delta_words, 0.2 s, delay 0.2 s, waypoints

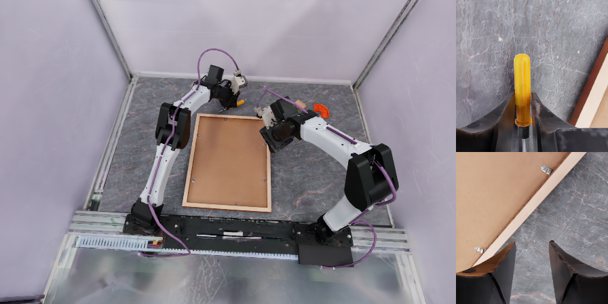R 188 805 463, -20 92 33, 80 -4 60, 36. L 41 877 738, 72 63 30, 37 2 -93, 17. Camera 910, 1 88 48, 100 -1 0

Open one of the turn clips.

R left 67 up 2 near 85 tipnear 11 cw 19 open 1 L left 13 up 33 near 22 tipnear 1 cw 2 tipright 1 open 25
